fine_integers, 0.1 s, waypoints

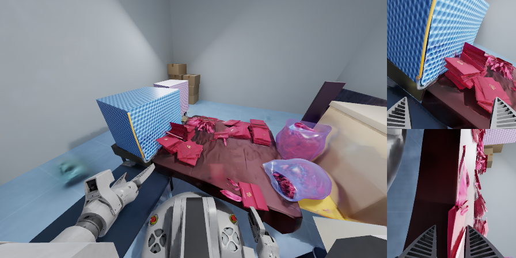R 116 -288 14, 96 -14 -25, 25 -3 97, 41. L 204 253 234, 92 -2 -39, 12 -94 32, 119. Base. Camera -115 25 661, 85 -3 -53, -2 -100 2
11632,-28758,1353,14681,12754,9740,4061,20400,25342,23439,24304,4124,15979,11926,0,0,0

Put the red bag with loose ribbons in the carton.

15321,-28890,960,14909,12692,9693,3315,20409,25338,23424,24307,4125,15973,11922,-36,-16,-1
